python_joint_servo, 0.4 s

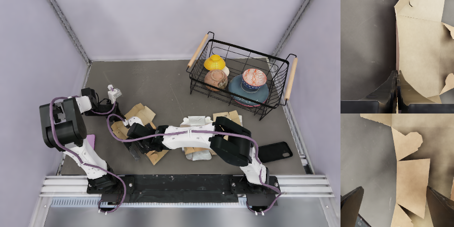R joints 72 122 85 -17 7 27, 160 181 43, 29 52 -80, 70 -69 -19, 92. L joints 17 105 56 -30 51 46, 324 289 34, 33 -70 -63, -63 -66 41, 2. Camera -109 19 850, 48 3 -87, 0 -100 -4
right.servo_j([1.258, 2.132, 1.491, -0.291, 0.129, 0.469])
right.gripper.move(0.092)
left.servo_j([0.301, 1.838, 0.970, -0.522, 0.885, 0.795])
left.gripper.move(0.002)

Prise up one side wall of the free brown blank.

right.servo_j([1.259, 2.138, 1.491, -0.280, 0.137, 0.461])
left.servo_j([0.303, 1.839, 0.971, -0.513, 0.884, 0.785])
left.gripper.move(0.000)
